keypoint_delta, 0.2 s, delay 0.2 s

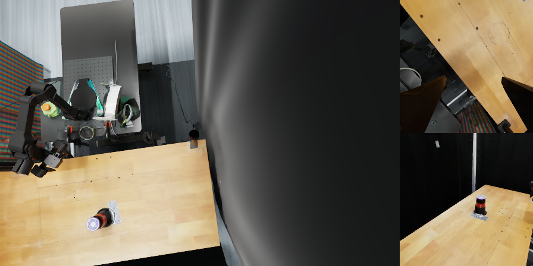R -714 1105 29, 10 96 -25, -48 -17 -86, 86. Camera 1259, 0 99 16, 100 0 0

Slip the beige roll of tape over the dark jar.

R468563530487464611620524585
